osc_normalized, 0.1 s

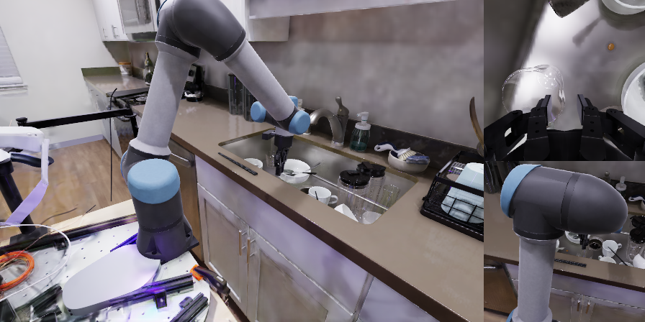R 530 58 -55, -13 -7 -99, 90 42 -14, 33. Camera -141 -517 426, 56 70 -45, 78 -63 0

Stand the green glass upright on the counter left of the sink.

[-0.003, 0.000, -0.007, 0.000, 0.000, 0.000, 0.22]
